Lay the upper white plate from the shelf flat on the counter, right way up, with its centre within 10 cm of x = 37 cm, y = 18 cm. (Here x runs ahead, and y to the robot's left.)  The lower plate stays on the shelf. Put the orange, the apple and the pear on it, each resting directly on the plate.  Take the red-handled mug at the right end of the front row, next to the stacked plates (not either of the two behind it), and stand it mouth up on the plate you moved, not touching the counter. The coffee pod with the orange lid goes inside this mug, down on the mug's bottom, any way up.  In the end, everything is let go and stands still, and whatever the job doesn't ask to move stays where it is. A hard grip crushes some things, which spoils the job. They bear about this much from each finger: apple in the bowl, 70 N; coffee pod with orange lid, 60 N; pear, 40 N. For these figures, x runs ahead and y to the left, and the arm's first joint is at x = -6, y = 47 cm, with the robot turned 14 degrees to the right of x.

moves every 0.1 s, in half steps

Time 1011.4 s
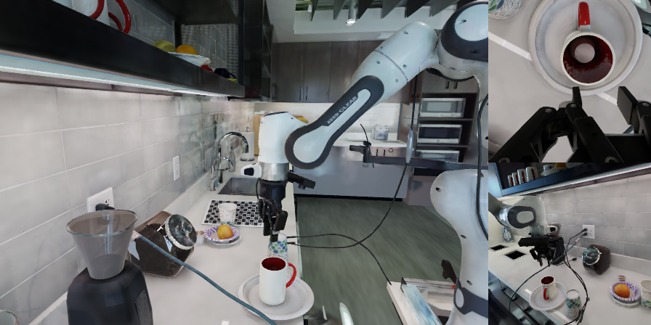C512 R517594445498600500536500407042e616470414

R521478503503496495500
R516502500
R510506494
R504504493
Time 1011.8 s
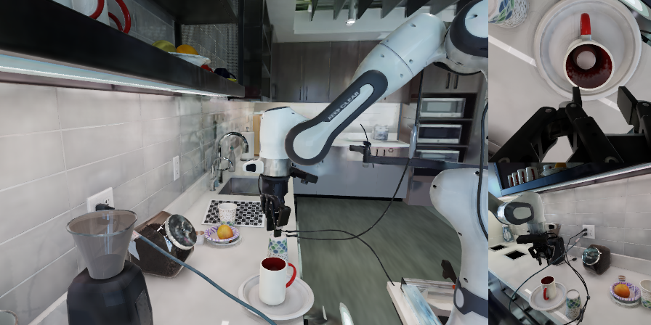C512 R519592446500600502536502407042e616468409

R501502491
R500502496
hold
hold
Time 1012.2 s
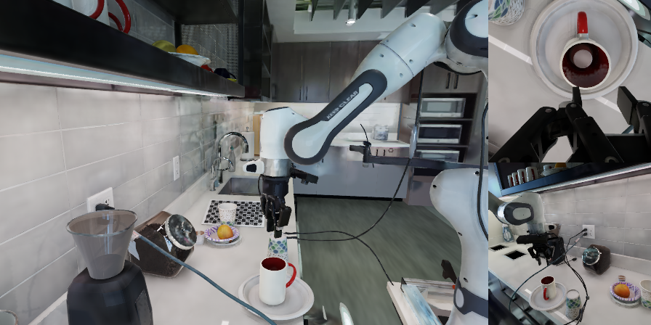C512 R519593445500600500538500407042e616468408

hold
hold
hold
hold
hold
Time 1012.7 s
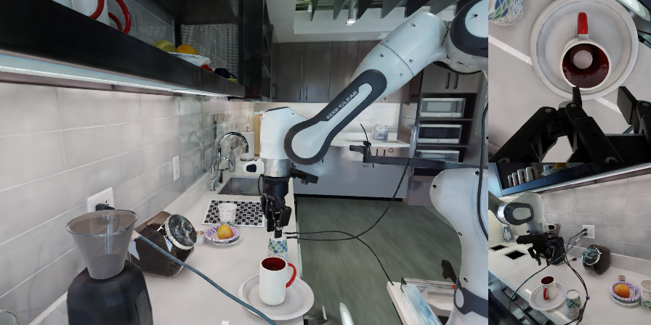C512 R520593445500600500538500407042e616468408

R486498531501512503540
R474496561501524505540
R450490610504540509538
R429484642505554515529
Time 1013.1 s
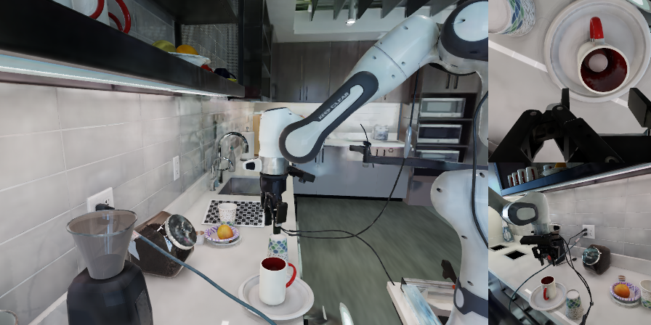C512 R519593452500600500529500404062e613469409

R417490660504562516520
R413504662501566519511
R410524663496568519500
R408536666496568519500e467604649
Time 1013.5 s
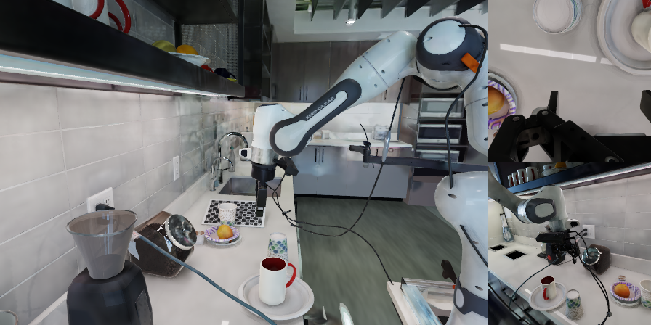C512 R509590480491599507493506400083e611477425

R406550667497568517500e456614641
R406558667499570518500
R407568668500570516500
R407574668501570514500
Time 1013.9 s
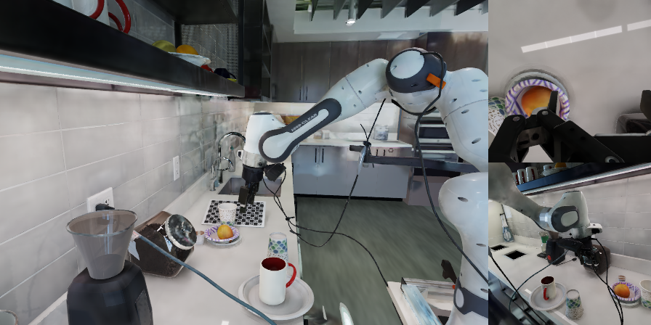C512 R499597504486598510460504409083e605491441

R408576666503568515500
R409578665504568514500
R421566644505558512500
R431556624506548510500e430636541
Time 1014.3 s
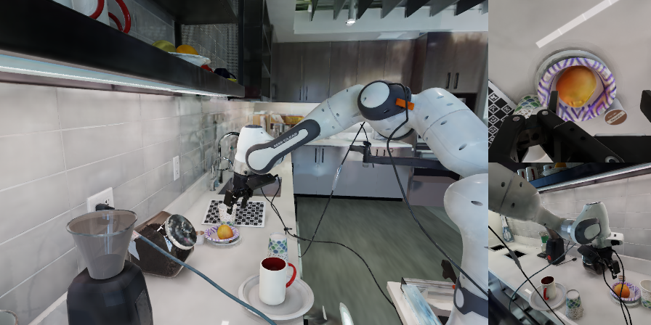C512 R490608525483597515434500425083e595507450

R451534585506532506500e453598526
R468516555505522503500
R479502532503514502500
R486494520503510499500
